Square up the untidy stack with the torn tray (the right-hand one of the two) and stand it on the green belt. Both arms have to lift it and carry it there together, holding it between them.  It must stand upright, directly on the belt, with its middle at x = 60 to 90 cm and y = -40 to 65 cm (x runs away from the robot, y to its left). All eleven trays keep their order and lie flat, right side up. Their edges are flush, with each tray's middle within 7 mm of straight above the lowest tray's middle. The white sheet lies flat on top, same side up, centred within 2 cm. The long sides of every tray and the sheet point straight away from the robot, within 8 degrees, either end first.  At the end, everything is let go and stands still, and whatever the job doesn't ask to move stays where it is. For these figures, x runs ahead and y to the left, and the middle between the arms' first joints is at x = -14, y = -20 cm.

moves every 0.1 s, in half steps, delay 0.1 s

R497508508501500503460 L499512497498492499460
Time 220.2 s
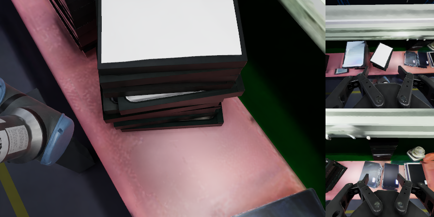C571 R574604205543587526552500414088 L464531325542587525551500414087

R496514517501502506460 L498524496495484497460
R495522523502502508460 L497532493493476496460
R496518521501502506460 L498528496496480495460
R495520518501502506460 L499528494496480495460
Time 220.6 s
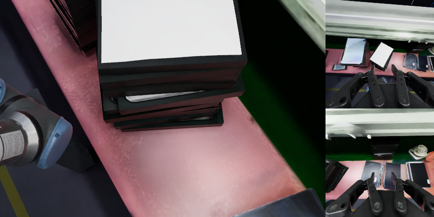C571 R573607208540588526551502414050 L464535324541587527559497420050

R496520521501504506460 L498530496496480495460
R495522523502504508470 L497532493493476496467
R496518521502502508486 L496528495495480497483
R496518521502502508495 L497526493496480495493
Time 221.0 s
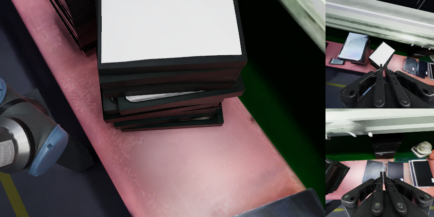C571 R572610211537589526549505413002 L463540323540587529569492428004

R496520521501502506500 L496528495496480495500
R495520523501502506500 L497532493496478495500
R494520520501502506500 L496528495496480495500
R497518519502502508500 L499528494496480495500
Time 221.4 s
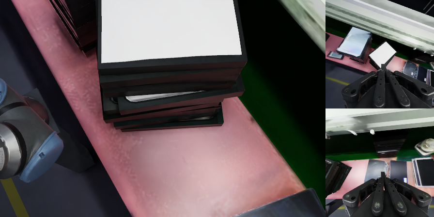C571 R571613215534590526548507413000 L463545322538587532578488438000

R496520521502502508500 L498530496494480494500
R496520521502502508500 L496534495494478494500
R497518519501504506500 L496530495494480494500
R496520521501504506500 L497528493496480495500
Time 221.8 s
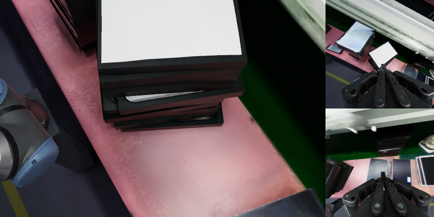C571 R571616218530591527546511412000 L462551321537586534585484449000

R495520523500502507500 L496528495494480494500
R495520523502502508500 L496532495494478494500
R494518520502502508500 L495530497494480494500
R497518519503502507500 L498530496496480495500
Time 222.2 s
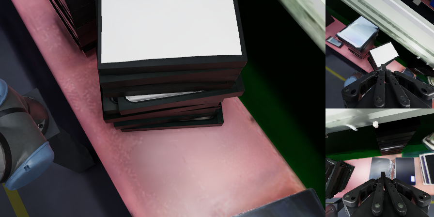C571 R570620222527592527544513411000 L462556321536586535590479461000

R495520518501502506500 L496530495494480494500
R496522521501502506500 L497532493494480494500
R494518520501502506500 L496530495494480494500
R496520521502502508500 L496530495496480495500
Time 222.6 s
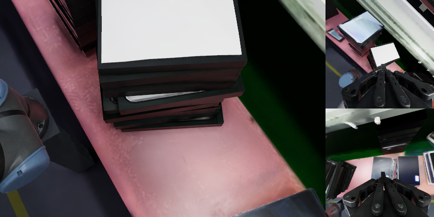C571 R569623225524593528542516411000 L461562320534587537593475474000

R495520523502502508500 L496532495494480494500
R495522523502504508500 L496532495494480494500
R494520520501504506500 L498530496494480494500
R494520520501502506500 L496530495496480495500
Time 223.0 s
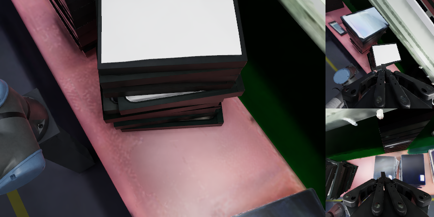C571 R568626229520594529540519410000 L461568319532587538595471487000

R496520521500502507500 L496532495495480492500
R496520521500502507500 L496532495495480492500
R496518521500502507500 L498530496495482492500
R496516521503502507500 L496530495496482495500
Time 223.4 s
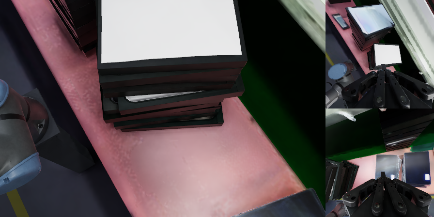C571 R567630232516594528538521410000 L460573318531587539594466500000

R494520520502502508500 L496532495494482494500
R494520520503504507500 L496532495494480494500
R495520518501502506500 L496530495494482494500
R496520521501502506500 L496530495496480495500
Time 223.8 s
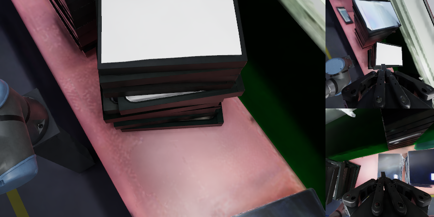C571 R566633236513595530535523409000 L459579317529587540592463512000

R496520521500502507500 L496532495496482495500
R495520523502502508500 L498534496494480494500
R494520520502502508500 L498532496494482494500
R494520520501502506500 L496530495495482492500
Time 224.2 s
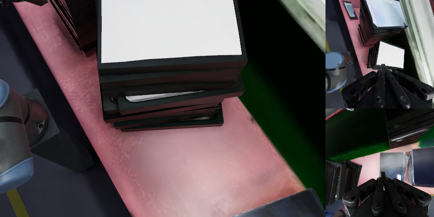C571 R566636240509595530533526409000 L459585316527587540589461524000

R495520518501504506500 L496530495497482493500
R495520523501502506500 L496532495494482494500
R496520521502502508500 L498530496494482494500
R496520521500502507500 L496532495494482494500
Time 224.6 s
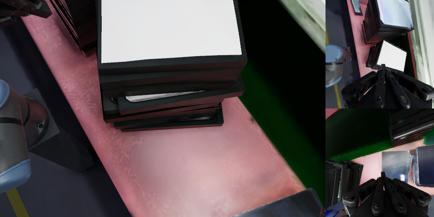C571 R565639243506595531531528409000 L458590316526587541584459535000

R494520520502504508500 L496532495496482495500
R494520520501502506500 L496532495496482495500
R494520520503502507500 L498530496496484495500
R496518521501502506500 L498530496495484492500
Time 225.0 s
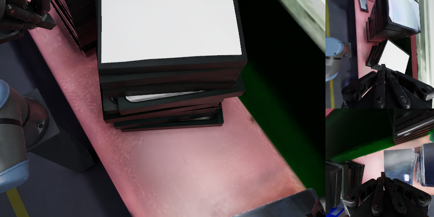C571 R564643247503595532528530409000 L458596315524588541578457545000

R496520521500502507500 L496532495494484494500
R496520521500502507500 L496532495494482494500
R494518520503502507500 L496530495496482495500
R496516521503504507500 L497530498496484495500
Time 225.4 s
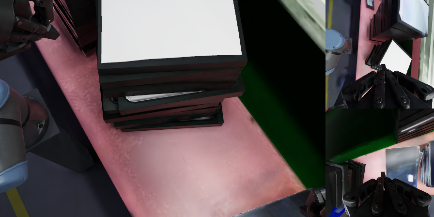C571 R563646250499595532526531409000 L457602314523588541571456555000

R494520520501502506500 L496532495497484493500
R495520523500502507500 L496534495496484495500
R495518523501502506500 L496532495496484495500
R494520520500502507500 L497530498496484495500
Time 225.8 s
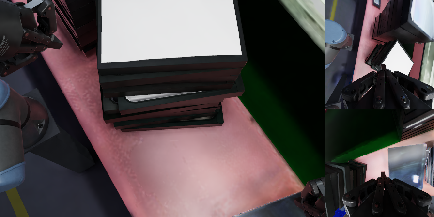C571 R562649254496594533523533409000 L456608313522589541564455563000

R496518521501502506500 L498530496495484492500
R494520520502502508500 L498532496494484494500
R496518521503502507500 L496532495496484495500
R494520520501502506500 L496532495496484495500
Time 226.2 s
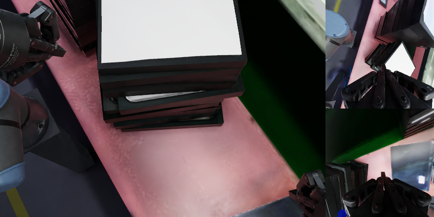C571 R562652257493594534521535409000 L456613312521589540555455570000

R495520518501502506500 L496532495497484493500
R494520520500502507500 L498532496496486495500
R494520520502502508500 L498530496496486495500
R497520519501504506500 L498530496496486495500
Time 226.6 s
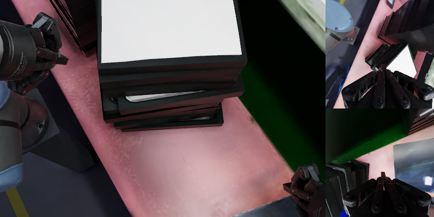C571 R561656261489593535518536409000 L455619312520589540547455576000

R496518521501502506500 L498532496496486495500
R494520520501502506500 L496534495496486495500
R494518520501502506500 L496532495496486495500
R496516521501502506500 L496532495496486495500
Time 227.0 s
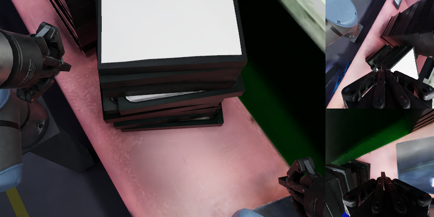C571 R560659264487592536515538409000 L455625311519590540539456581000

R494520520500502507500 L498532496496486495500
R493520522503502507500 L498532496496486495500
R495518523503502507500 L498530496497486493500
R494520520 L498530496499486494500
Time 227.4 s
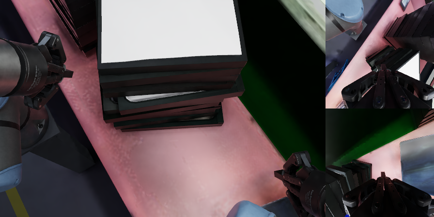C571 R559662268484591537512539409000 L454630310518590539530457585000

R494520520501502506500 L498532496498486496500
R495518523501502506500 L498534496498486496500
R494520520501502506500 L498532496498488496500
R496520521501502506500 L498532496498488496500
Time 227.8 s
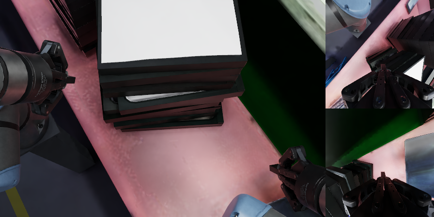C571 R558666271481590538510541409000 L454636310517590539521458588000

R496518521501502506500 L498530496498488496500
R494520520500502507500 L498534496498488496500
R494518520 L498532496499488494500
R495516523502502504500 L497532498499488494500
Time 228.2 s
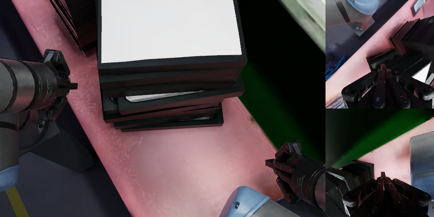C571 R557669275478590539508541409000 L453642309516590539513458590000

R495518523501502506500 L497532498499488494500
R495520523503502507500 L498532496498488496500
R494518520501502506500 L498530496498490496500
R496518521501502506500 L498530496499490494500
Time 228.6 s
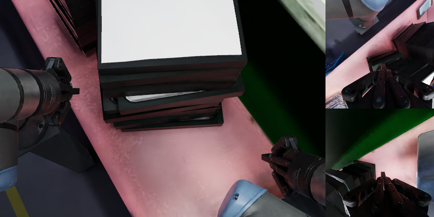C571 R557672279476588540505542410000 L453648308516590540505459591000

R494520520 L497534498500490496500
R495518523501502506500 L497534498500488496500
R493516522 L497532498499490497500
R495518523503502507500 L499532497500490496500
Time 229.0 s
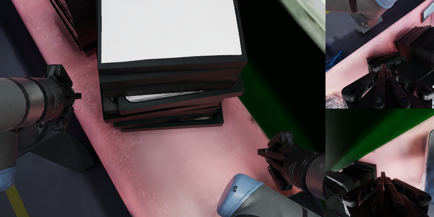C571 R556676282474588541503543410000 L452653308516590540498459591000

R495518523 L499532497500490496500
R495518523503502507500 L499534497502490497500
R497516519 L497532498501490498500
R496518521501502506500 L497532498502492497500
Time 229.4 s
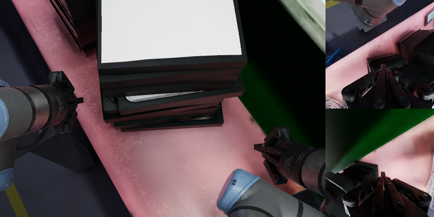C571 R555679286471586542500544410000 L452659307516590542491459591000

R496518521 L498532499502490497500
R495518523501502506500 L498534499502492497500
R495518523501502506500 L498532499502490497500
R495518523501502506500 L498532499503492495500
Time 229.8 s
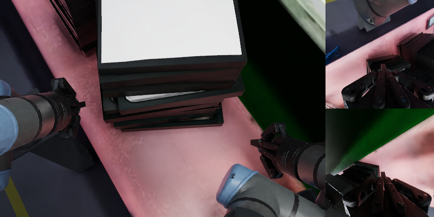C571 R554682289469585543498545410000 L451665307515589544485458590000

R496518521501502506500 L499532497505492496500
R493518522 L498534499505494496500
R496518521501502506500 L498532499505494496500
R495518523 L500532500505494496500
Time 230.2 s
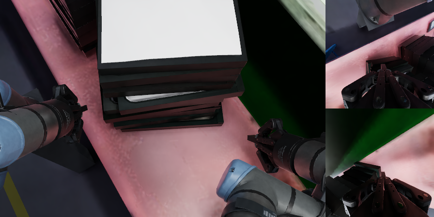C571 R553685293467584544496545411000 L451670307515587547479457588000

R496518521501502506500 L501532498507494497500
R495518523502502504500 L500534500507494497500
R494518520504502505500 L498532499507494497500
R495518523502502504500 L500532500507494497500
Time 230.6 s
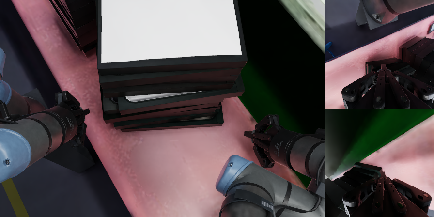C571 R552688296466582545493546411000 L451676307516585550475454585000

R494518520501502506500 L500534500508494495500
R495520523 L500534500508494495500
R494518520502500504500 L500532500508494495500
R495518523502502504500 L500532500507496497500
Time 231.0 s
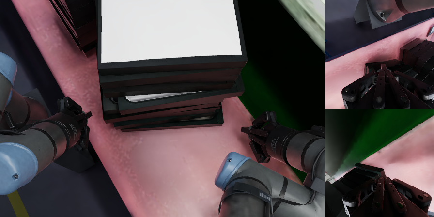C571 R552692300464581546491546412000 L451682307516582555470451582000

R494518520501502506500 L502532501508496495500
R495518523501502506500 L502534501508496495500
R494518520 L503532499508496495500
R495518523502502504500 L502532501508496495500
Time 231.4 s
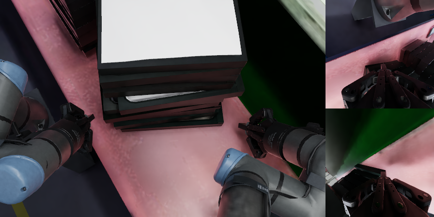C571 R551695303462580547489547412000 L452688307517579559467448579000

R495518523 L504530500509496494500
R495518523502502504500 L505532503510496495500
R494518520502502504500 L506530502509498496500
R496512514 L502520501506498499500
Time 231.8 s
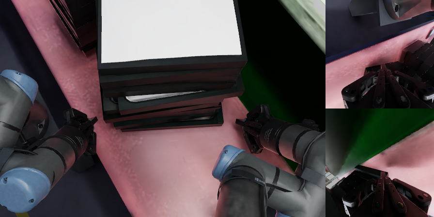C571 R550698307461578549487548413000 L453693307518575563463445575000

R497512512 L503518499505498496500
R497510512501500503500 L504518500505498496500
R495514516 L506522502506500494500
R495512516502502504500 L506518502505500496500
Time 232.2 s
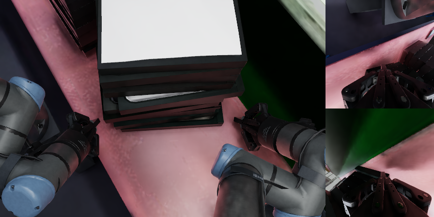C571 R549700309460577549486548413000 L454697307519573566461444573000

R496512514 L503518502505498496500
R497510512 L504516500507498497500
R497508508499500502500 L503512502
R499506509 L504510500
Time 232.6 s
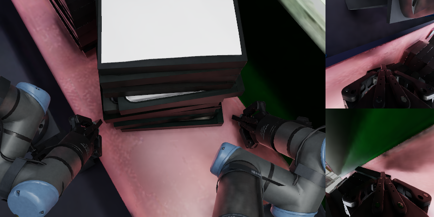C571 R549702311459576550484548414000 L454700307520570569459442571000

R499508509501502503500 L505510503502500497500
R499508509 L504512500
R497508508 L503510502505500496500
R497506505 L504508500
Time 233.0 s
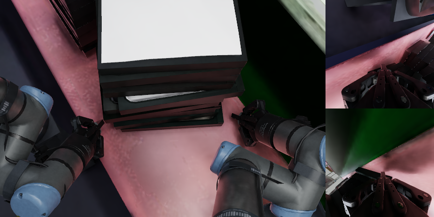C571 R549703313459576551483548414000 L455702307521569570458442570000

R497506508 L504506500
R498504506 L502506501503500499500
R498504506501500503500 L502506501
R498504506 L503506502502500497500
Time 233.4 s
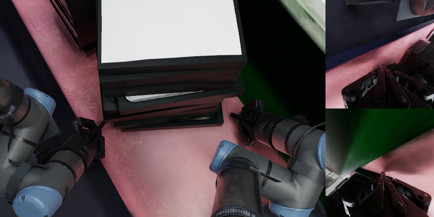C571 R548704314459576551483548414000 L456703307522567571457441569000

R498504506 L504504500
R500504504 L502504501
R500504504 L502504501503500499500
R500504504 L503506499
